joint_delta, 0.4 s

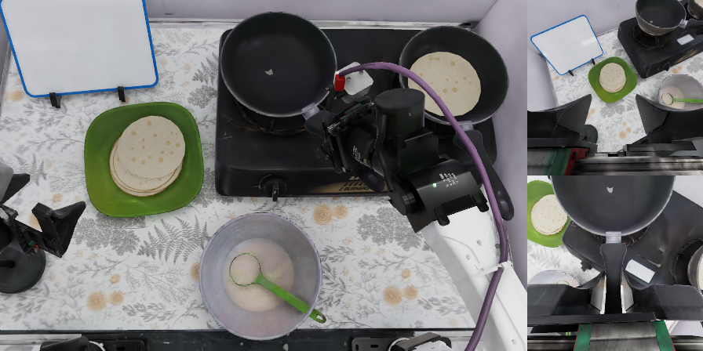R joints 18 88 80 -35 -11 -7, 382 -147 217, 61 40 -68, 52 -85 -3, 30. L joints 14 53 65 -44 34 19, 270 283 296, 82 -38 -43, -42 -91 0, 92. Camera 145 -3 852, 26 -3 -96, -1 -100 3

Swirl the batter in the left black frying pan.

R502507467521525503470 L500500500500500500501
